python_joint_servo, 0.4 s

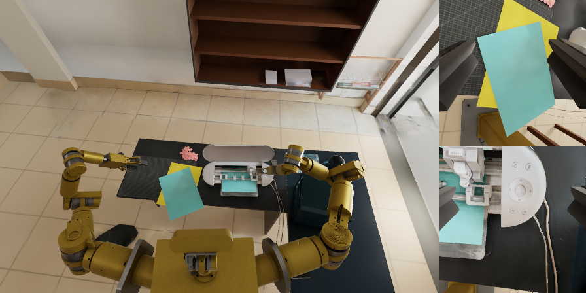R joints -20 46 45 -119 61 118 68, 469 -335 187, 44 1 -90, 2 -100 0, 91. L joints 25 48 -71 -104 -75 112 -67, 489 376 245, 32 -46 -83, 9 -86 51, 62. Camera -137 -40 1335, 56 -1 -83, -2 -100 0
right.servo_j([-0.354, 0.807, 0.780, -2.073, 1.068, 2.064, 1.186])
right.gripper.move(0.091)
left.servo_j([0.439, 0.844, -1.247, -1.808, -1.305, 1.960, -1.163])
left.gripper.move(0.062)

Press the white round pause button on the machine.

right.servo_j([-0.407, 0.645, 0.745, -1.834, 1.186, 1.826, 0.666])
left.servo_j([0.715, 0.958, -1.295, -1.982, -1.185, 1.753, -1.270])
left.gripper.move(0.021)
